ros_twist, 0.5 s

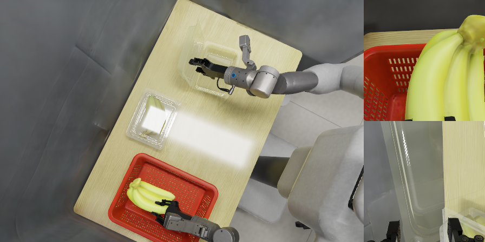R 478 -165 226, 81 -1 -59, -59 1 -81, 42. L 372 324 171, 86 17 -48, 17 -98 -6, 28. Camera 390 119 1104, 5 -11 -99, -89 -46 1

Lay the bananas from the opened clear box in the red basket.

right_twist: {linear: {x: 0.000, y: 0.000, z: 0.000}, angular: {x: 0.00, y: 0.00, z: 0.00}}
right_gripper: {position: 0.043}
left_twist: {linear: {x: -0.023, y: 0.001, z: -0.051}, angular: {x: -0.03, y: 0.18, z: 0.02}}
left_gripper: {position: 0.000}
